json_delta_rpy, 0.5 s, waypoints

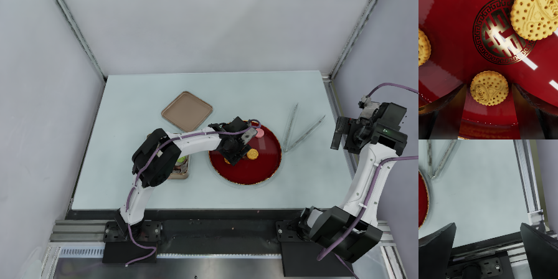R 225 -424 229, 55 -15 -82, -26 -97 0, 85. L 298 -56 22, 27 -31 -91, -77 -64 -1, 59. Camera -175 0 967, 51 3 -86, 1 -100 -3

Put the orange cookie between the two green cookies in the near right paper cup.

{"right": {"position": {"x": 0.0, "y": 0.2, "z": -0.1}, "rotation": {"roll": 0.1, "pitch": 0.0, "yaw": 0.0}}, "left": {"position": {"x": -1.9, "y": 5.3, "z": 38.1}, "rotation": {"roll": 0.1, "pitch": 0.2, "yaw": -1.4}, "grip": 0.44}}
